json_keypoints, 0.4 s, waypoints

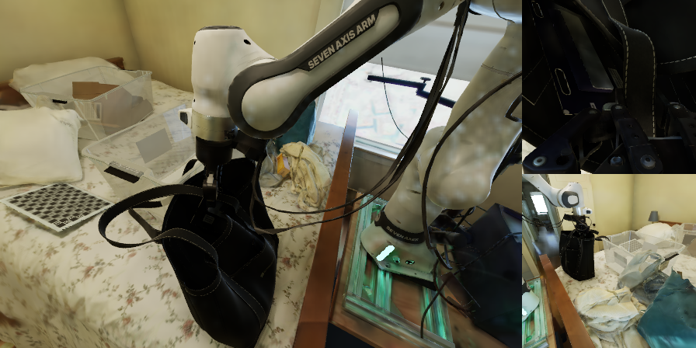R 468 267 292, 5 12 -99, -50 86 8, 29. Camera 217 557 669, 31 -72 -62, -89 -44 6
{"arm": {"points": [461.7, 252.2, 410.7, 479.8, 245.7, 289.7, 455.6, 288.0, 293.7]}}

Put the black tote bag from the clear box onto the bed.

{"arm": {"points": [483.3, 264.1, 401.3, 484.3, 266.3, 280.9, 474.3, 283.7, 282.8]}}
